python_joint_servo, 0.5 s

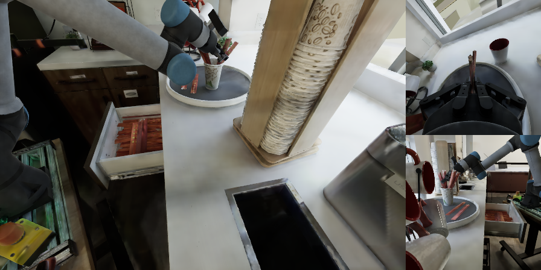R joints -196 -62 97 -179 -74 19, 799 -20 180, 83 4 -56, -23 -88 -41, 5. Camera 271 -527 403, 47 56 -68, 78 -63 2
arm.servo_j([-3.419, -1.075, 1.688, -3.129, -1.300, 0.330])
arm.gripper.move(0.005)

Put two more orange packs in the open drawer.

arm.servo_j([-3.436, -1.097, 1.664, -3.087, -1.285, 0.321])
arm.gripper.move(0.000)
